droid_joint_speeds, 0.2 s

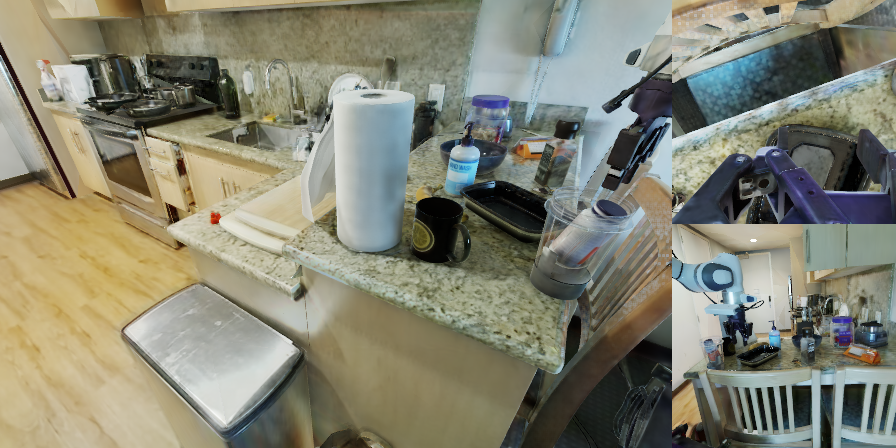R joints -2 -30 -14 -144 -4 117 -11, 387 -106 144, 4 5 -100, 5 100 5, 54. Camera 266 594 381, 69 -51 -52, -60 -80 -2

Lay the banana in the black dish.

[0.05, 0.28, 0.07, 0.21, 0.05, 0.09, 0.19, 0.39]
